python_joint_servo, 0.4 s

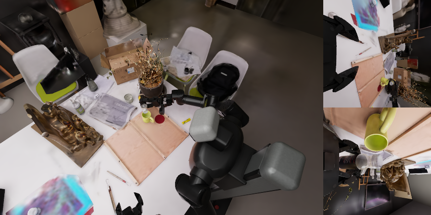R joints -33 -31 35 -66 51 -19 9, 665 -154 141, 79 52 -34, 30 16 94, 54. L joints 32 7 59 -140 1 45 -76, 277 441 234, 76 -31 -57, -38 -93 0, 92. Camera 73 366 1356, 30 -42 -86, -81 -59 0
right.servo_j([-0.579, -0.544, 0.608, -1.153, 0.889, -0.337, 0.164])
right.gripper.move(0.054)
left.servo_j([0.555, 0.127, 1.033, -2.450, 0.011, 0.787, -1.324])
left.gripper.move(0.092)

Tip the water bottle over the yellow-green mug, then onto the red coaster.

right.servo_j([-0.537, -0.549, 0.578, -1.192, 0.823, -0.321, 0.190])
right.gripper.move(0.013)
